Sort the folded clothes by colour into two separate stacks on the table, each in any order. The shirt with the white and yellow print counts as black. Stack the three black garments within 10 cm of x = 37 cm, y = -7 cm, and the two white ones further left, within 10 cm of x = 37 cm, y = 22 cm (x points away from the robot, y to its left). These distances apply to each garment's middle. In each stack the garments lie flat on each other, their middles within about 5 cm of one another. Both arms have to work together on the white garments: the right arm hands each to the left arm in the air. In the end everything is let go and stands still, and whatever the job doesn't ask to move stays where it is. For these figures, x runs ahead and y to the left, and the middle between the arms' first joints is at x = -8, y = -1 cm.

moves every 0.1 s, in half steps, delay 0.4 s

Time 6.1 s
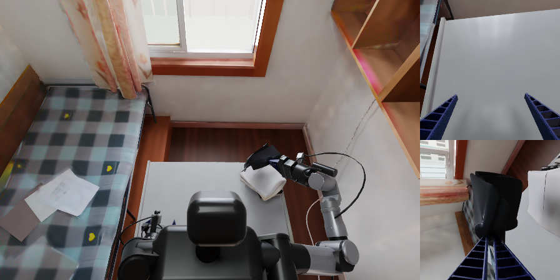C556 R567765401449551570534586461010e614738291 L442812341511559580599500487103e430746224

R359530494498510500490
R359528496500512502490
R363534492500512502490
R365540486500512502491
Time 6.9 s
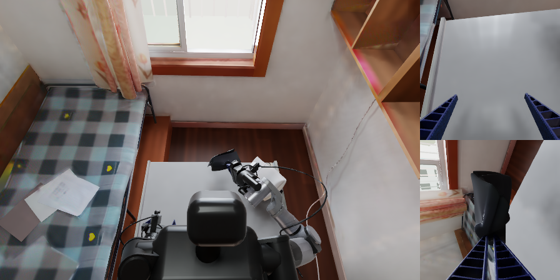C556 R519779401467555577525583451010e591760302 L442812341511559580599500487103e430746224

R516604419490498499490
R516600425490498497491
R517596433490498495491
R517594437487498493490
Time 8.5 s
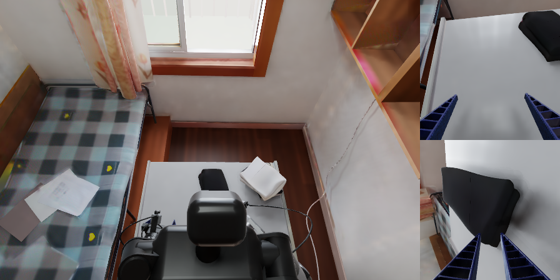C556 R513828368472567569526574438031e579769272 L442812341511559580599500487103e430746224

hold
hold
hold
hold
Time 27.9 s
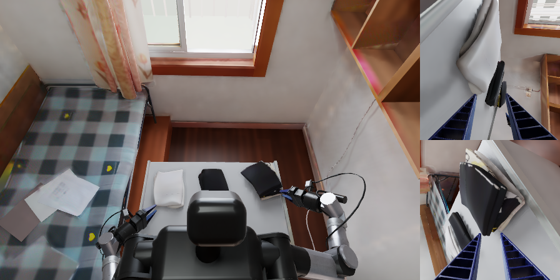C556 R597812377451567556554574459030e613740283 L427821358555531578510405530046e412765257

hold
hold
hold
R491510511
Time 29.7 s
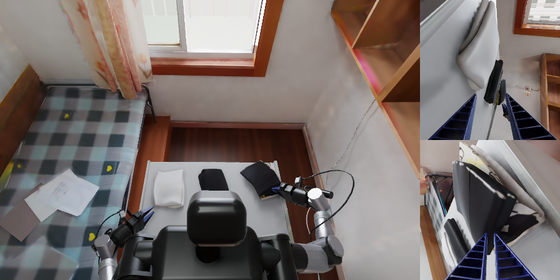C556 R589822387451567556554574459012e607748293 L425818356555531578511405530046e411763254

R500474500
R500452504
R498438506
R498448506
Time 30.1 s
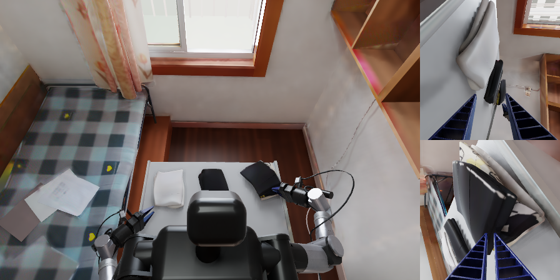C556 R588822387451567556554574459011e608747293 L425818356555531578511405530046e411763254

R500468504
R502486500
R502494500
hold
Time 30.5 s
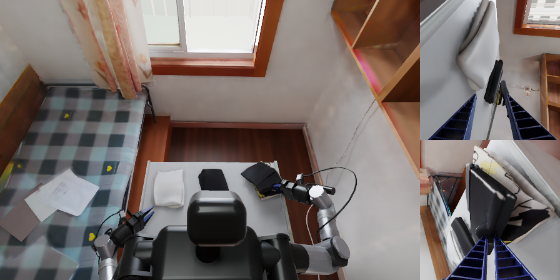C556 R588813388451567556553574459011e610743291 L425818356555531578511405530046e411763254

hold
hold
R495484508500502502490
R489468515500504504490
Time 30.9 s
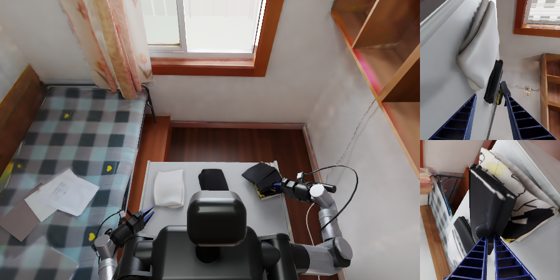C556 R588810388451567556554574459011e612742290 L425818356555531578511405530046e411763254

R476436530505506510490
R467410541507508514490
R449398544507510516490
R437398545505510516490
R410422533503510512490
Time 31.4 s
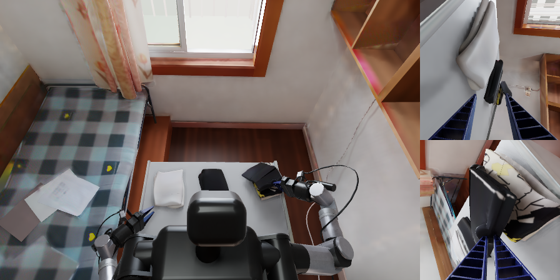C556 R586806390451565557551575458011e612740291 L425818356555531578511405530046e411763254

R392440526503510508490
R372468507498506506490
R370482502498506502490
R365492496498506500490
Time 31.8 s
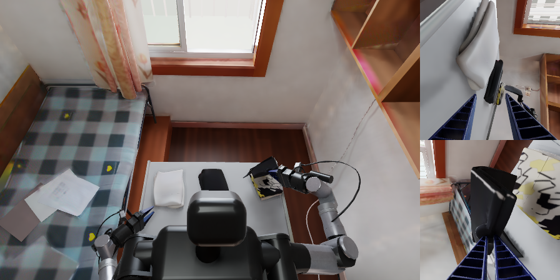C556 R574785399450558565537582455011e615736292 L425818356555531578511405530046e411763254

R363492496498504500490
R361492496500506500490
R363490498500508500490
R363494494500508502490
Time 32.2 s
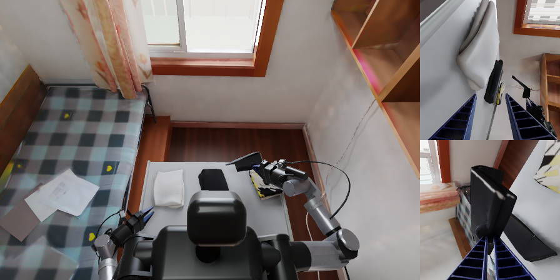C556 R549782401454559567531581450010e613736297 L425818356555531578511405530046e411763254

R367498494502510502490
R392524472498508500490
R414544454496506498490
R461574437494506494490e454552451
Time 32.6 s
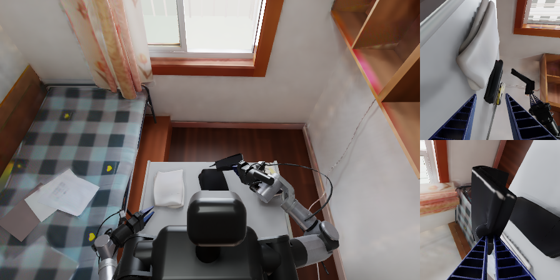C556 R526782400459560569528580447010e603747305 L425818356555531578511405530046e411763254

R492590420492504495490e480542423
R514596423492504495490
R513590429494502496490
R515590437494504496490
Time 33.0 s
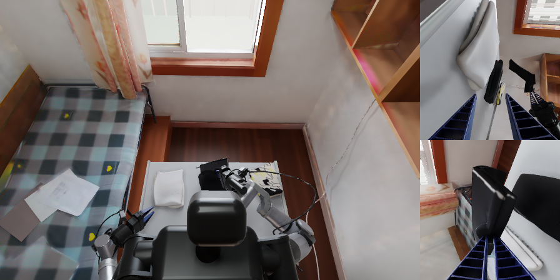C556 R508789394465561571526579445010e588760307 L425818356555531578511405530046e411763254

R516588443496504496490
R511572455
R507560465496500498490e489508455
R505540480e488506469
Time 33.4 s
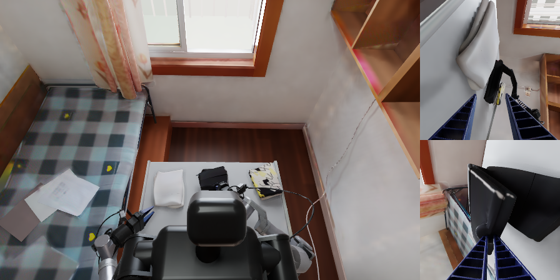C556 R509806380468565569527576441010e586766292 L425818356555531578511405530046e411763254

R505530488
R504518496500502500522
R502508498500500500522
R500502498500500500517
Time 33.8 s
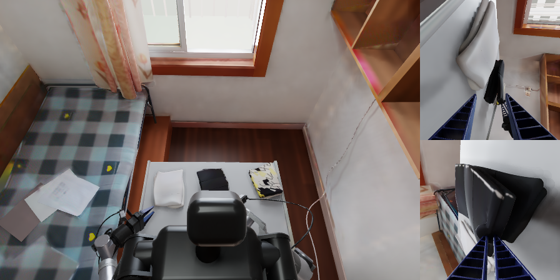C556 R511820372470567568527575439010e585767281 L425818356555531578511405530046e411763254

hold
hold
hold
hold
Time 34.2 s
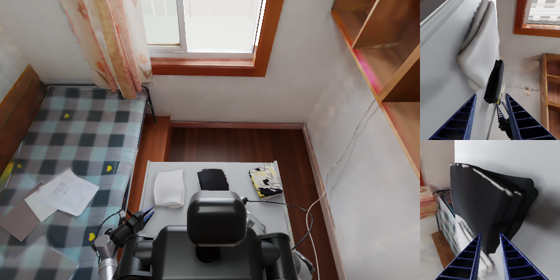C556 R511822371470567568527575439030e584768279 L425818356555531578511405530046e411763254

hold
hold
hold
hold
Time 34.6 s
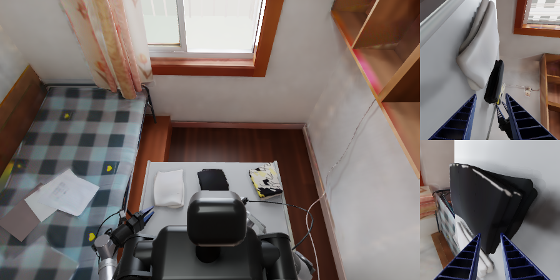C556 R511823371470567568527575439031e584768279 L425818356555531578511405530046e411763254

hold
hold
R503488490
R509476481
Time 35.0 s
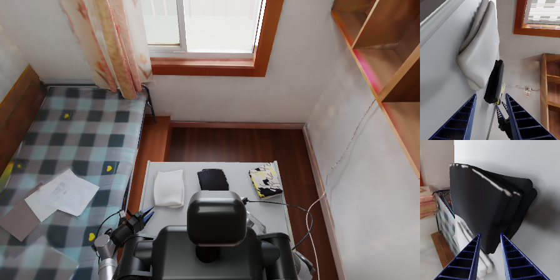C556 R511823371470567568527574439031e584768278 L425818356555531578511405530046e411763254

R534466475489502493500
R558460474481504487500
R588464496477502486500
R611480510473500486500
R626484523477496490500
R626486521480490497500e580420520
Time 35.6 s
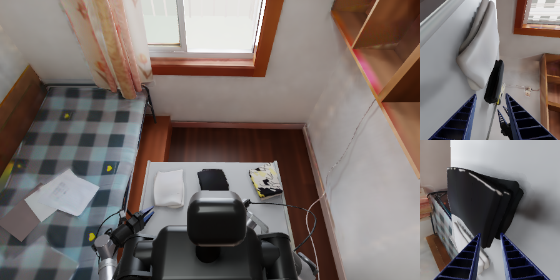C556 R517819366474572564529569434031e588765278 L425818356555531578511405530046e411763254

R632492520488490503500e574412491
R634494520497492508500
R633502514505494510495
R636504518513496509495
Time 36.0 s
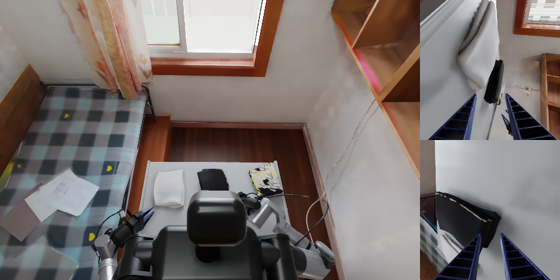C556 R538816365477585547535553423031e603753286 L425818356555531578511405530046e411763254

R635510512518500505500
R637512514524506498500
R615512510524510496500
R597508509522510496500
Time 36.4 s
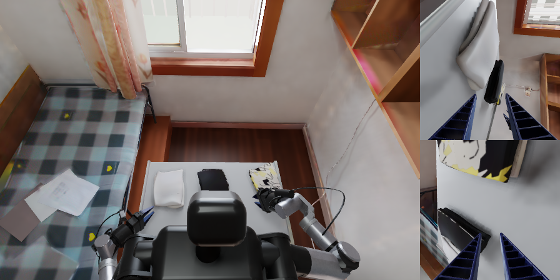C556 R565815369465582545538557427027e615736281 L425818356555531578511405530046e411763254

R565504505516508499500
R544502505510506499500
R520500505
R508498503
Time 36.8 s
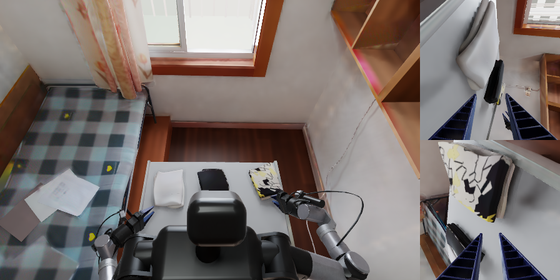C556 R586816371468574558538567436026e616733273 L425818356555531578511405530046e411763254

R502496502
R500496502
hold
hold
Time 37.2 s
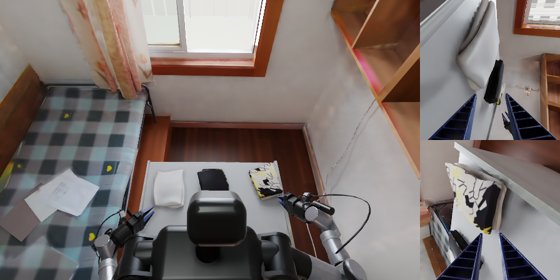C556 R594817371470571564537570439026e614736270 L425818356555531578511405530046e411763254

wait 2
R495510514
R490520525
R483532537
R481538544
R483534537
R488526527
R491522519
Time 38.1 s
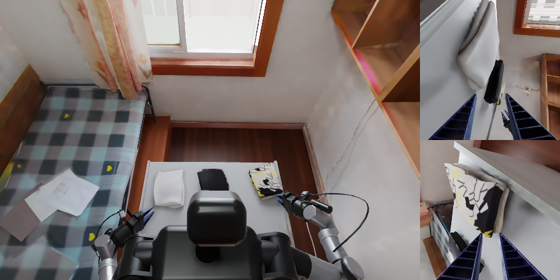C556 R592820375470571564536570439026e613739272 L425818356555531578511405530046e411763254

R491520517
R495512510500500500473
R496504504500500500473
R498500502500500500486
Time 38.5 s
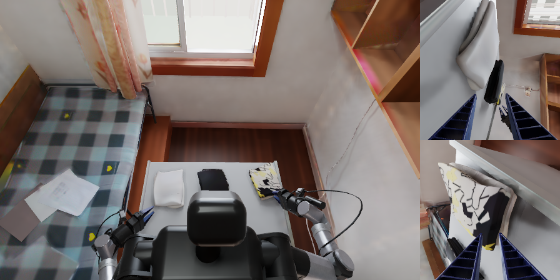C556 R589826382470571564536571439026e610745279 L425818356555531578511405530046e411763254

R496500502500500500490
R496500502500500500490
R496498502500500500490
R496486502
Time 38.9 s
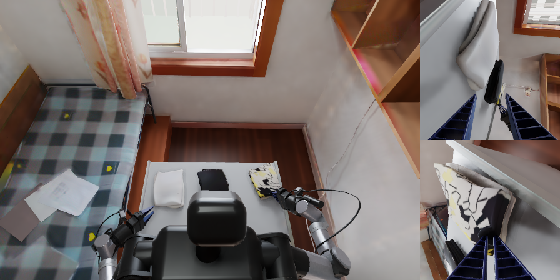C556 R589828383470571564536570439010e609746281 L425818356555531578511405530046e411763254

R496472504
R500452504
R500440504
R500452504
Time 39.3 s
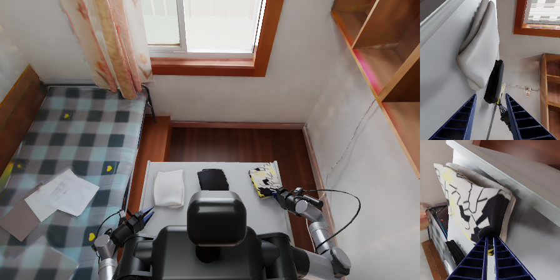C556 R589827383470571564535570438010e610745281 L425818356555531578511405530046e411763254

R500470502
R502488498
R502494500
hold
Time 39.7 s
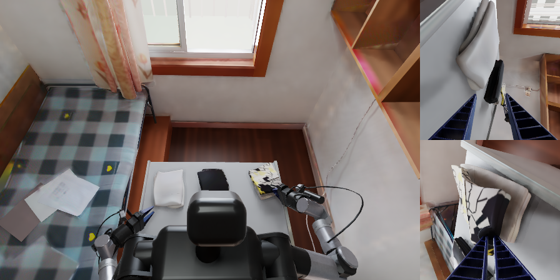C556 R588818384470571564535571439010e613740280 L425818356555531578511405530046e411763254

hold
hold
R498486506502500500490
R495470512504500502490
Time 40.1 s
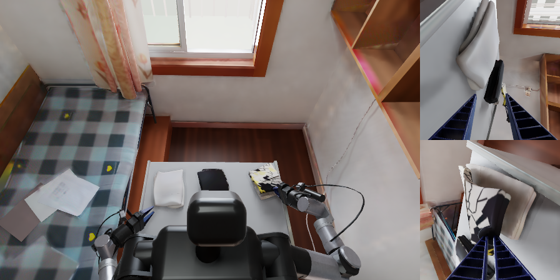C556 R588815384470571564536571439010e614738280 L425818356555531578511405530046e411763254

R486434529509502507490
R479408540511504513490
R461394547511504513490
R449396546511504513490
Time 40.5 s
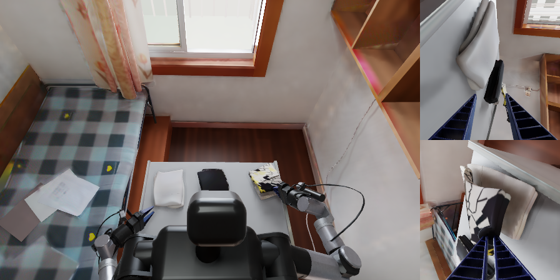C556 R588813385470570564535571439010e615737280 L425818356555531578511405530046e411763254

R419410540511502509490
R400430529506502506490
R375456515
R368474508500498500490
